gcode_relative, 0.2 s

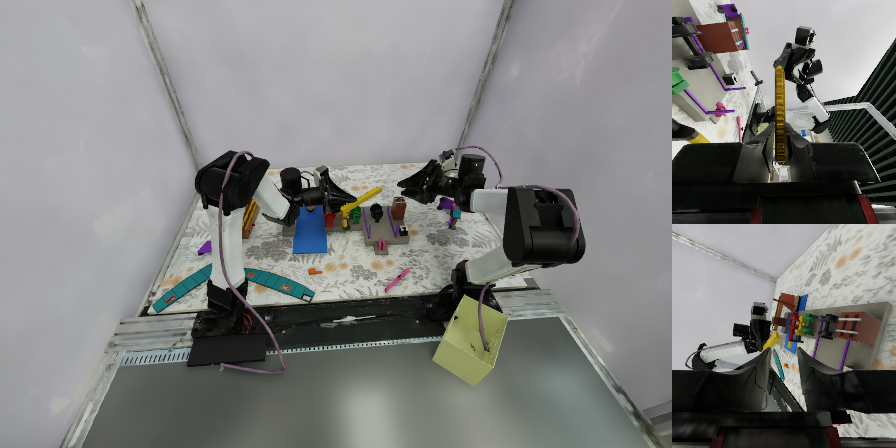R 306 -193 199, 70 69 -19, 21 -44 -87, 40. L 277 -32 180, 8 -100 2, -9 1 100, 17. Camera -381 67 707, 73 -6 -69, -8 -100 0

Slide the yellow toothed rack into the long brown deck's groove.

T1 G91 G1 X-10.4 Y13.3 Z-5.1 A5.6 B2.9 C4.4 S33.0
T2 G91 G1 X-0.4 Y-0.3 Z0.0 A0.2 B0.0 C0.0 S0.0
